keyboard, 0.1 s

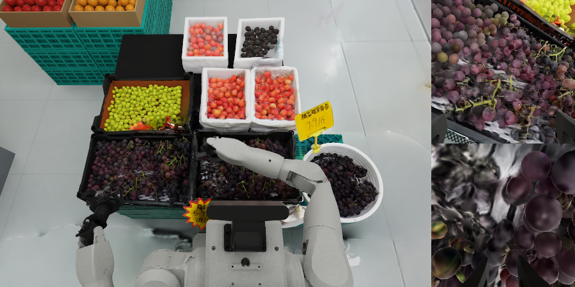R -16 1228 463, 10 99 7, -23 -4 97, 23. L -471 1080 235, 0 60 80, 87 -40 29, 89. Camera 1325, -2 91 40, 100 2 0

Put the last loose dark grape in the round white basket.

R> d2 f5 w1 x1
